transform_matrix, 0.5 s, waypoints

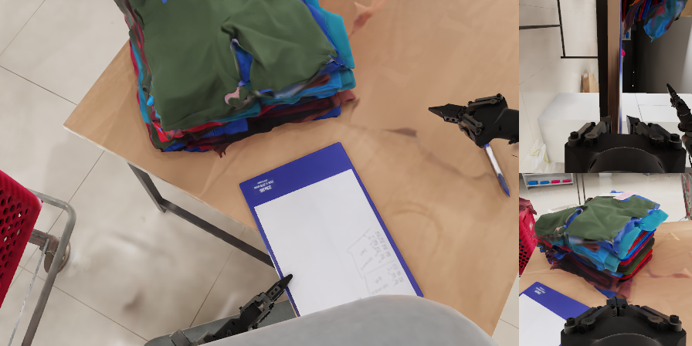R 448 -443 188, 65 55 -53, 64 -77 -2, 0. L 259 -129 0, 48 -88 0, 1 0 100, 24. Camera 101 -29 1039, 35 -10 -93, -27 -96 0
right matrix: 0.420 0.636 0.647 0.448 0.327 -0.771 0.546 -0.443 0.847 -0.018 -0.532 0.188; gripper: 0.000
left matrix: 0.878 0.006 0.479 0.259 0.479 0.000 -0.878 -0.129 -0.005 1.000 -0.003 0.000; gripper: 0.024

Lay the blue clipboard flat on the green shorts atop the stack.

right matrix: 0.413 0.642 0.646 0.448 0.328 -0.767 0.552 -0.443 0.850 -0.017 -0.527 0.189
left matrix: 0.880 0.004 0.475 0.259 0.475 0.002 -0.880 -0.129 -0.004 1.000 0.000 0.014; gripper: 0.000
